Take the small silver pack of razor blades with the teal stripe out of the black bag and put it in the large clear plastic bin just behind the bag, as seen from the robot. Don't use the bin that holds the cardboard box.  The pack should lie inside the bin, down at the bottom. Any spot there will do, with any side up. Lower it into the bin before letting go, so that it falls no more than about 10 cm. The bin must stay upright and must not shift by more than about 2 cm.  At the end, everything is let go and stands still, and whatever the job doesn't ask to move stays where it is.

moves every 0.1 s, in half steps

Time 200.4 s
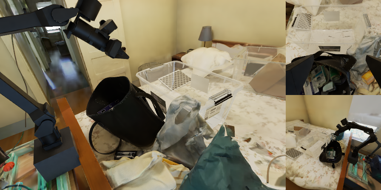C531 R476545402563569537549501413086

R498526516500498507500
R486596549498496523500
R463678583495496541500
R427734590489496550500
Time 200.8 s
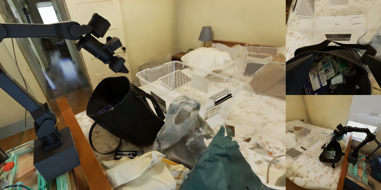C531 R471569413548580536551508414086

R394740568482496550500
R389702534481498541500
R419628511486500526500
R467552500494502509500
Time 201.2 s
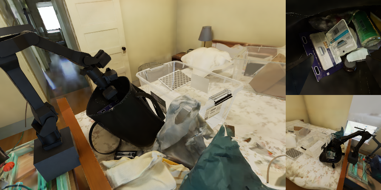C531 R452602419526593527549511413086

R494510499
hold
hold
hold
R507510500
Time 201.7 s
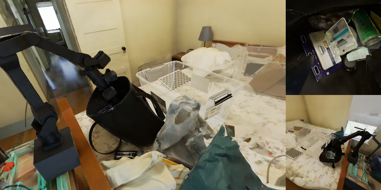C531 R452603419527593526549511413086

R520534501
R532566498
R539586494
R537588488
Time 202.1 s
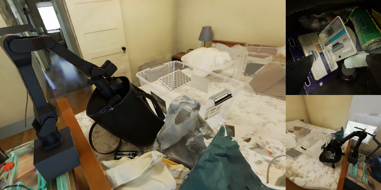C531 R459616418527593526548511413086

R528576484
R516550487
R506522494
R501506497
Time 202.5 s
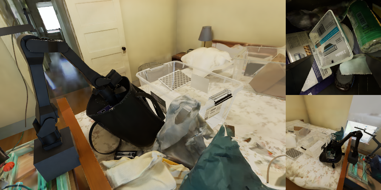C531 R462625416527593526548511413086

hold
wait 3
R504512502500500500478
R508522502500500500478
R508522502500500500490
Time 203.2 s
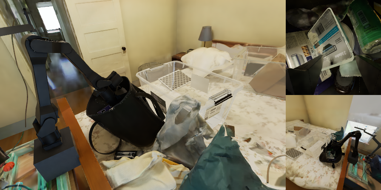C531 R462628416527593526548511413060

R508522505500500500509
R510524508
R510522508
R510520508
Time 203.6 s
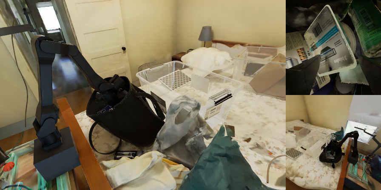C531 R464632418527593526548511413063

R508520509
R505510508507496493486
R500500507512492485486
R492490510518488479484
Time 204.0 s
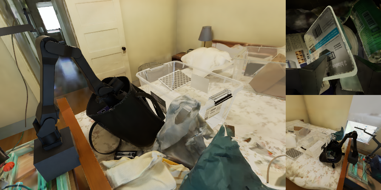C531 R465634419532589532552512415044

R489484516521486477500
R487480520521486474481
R485478521521486474493
R486480519521486474484
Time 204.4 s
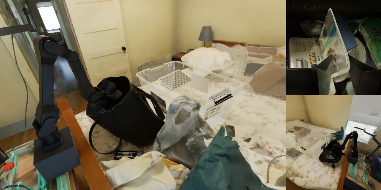C531 R462630423542576549562514423022

R489480519521488474495
R491488513514492484477
R498496504504498495487
R502500499501500502493
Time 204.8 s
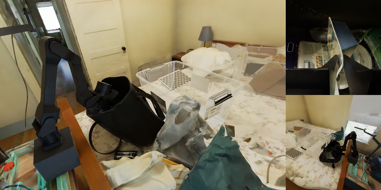C531 R461628425546568557568515428007

R499502498500500500493
R499502498500500500493
R495488496
R492474495
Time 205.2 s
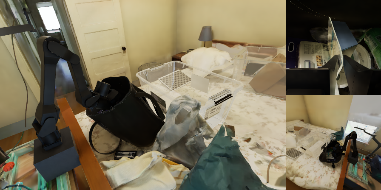C531 R460626425546569557567515428007

R493480497
R496492500
hold
hold
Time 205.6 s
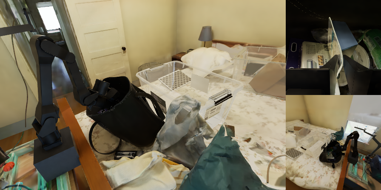C531 R460625424546569556567514428007

hold
R487476494
R472450490
R465432487496496498493
R464424485494494494493
